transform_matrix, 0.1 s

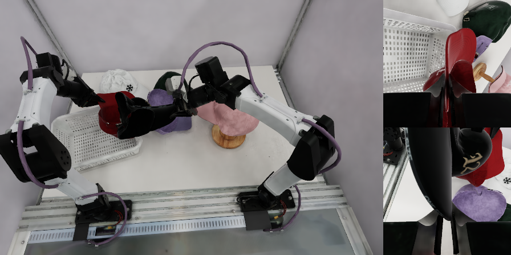R 244 32 274, -7 91 -40, 96 18 23, 10. L 369 311 217, 52 -31 -80, 43 -72 55, 4. Camera -190 -9 841, 55 -3 -84, -7 -100 0
right matrix: -0.280 0.957 -0.075 0.244 0.366 0.178 0.913 0.032 0.887 0.228 -0.400 0.274; gripper: 0.010
left matrix: 0.742 0.425 0.519 0.369 0.627 -0.716 -0.309 0.311 0.240 0.554 -0.797 0.217; gripper: 0.004

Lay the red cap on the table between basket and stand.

right matrix: -0.291 0.953 -0.087 0.236 0.351 0.190 0.917 0.014 0.890 0.236 -0.389 0.295; gripper: 0.000
left matrix: 0.736 0.431 0.523 0.366 0.633 -0.710 -0.307 0.315 0.239 0.557 -0.796 0.220; gripper: 0.000
